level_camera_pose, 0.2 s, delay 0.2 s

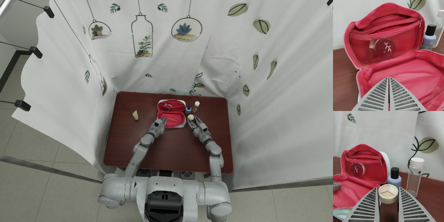R 215 1284 555, -37 34 87, 92 0 39, 42. L 8 1345 574, 39 52 76, 89 1 -46, 0. Camera 1365, 2 90 43, 100 -2 0
R554821389463534587592500539042 L502836393539552576589501454000

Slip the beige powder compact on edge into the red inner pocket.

R552819389455532583584485552037 L502837393539553576589501454000
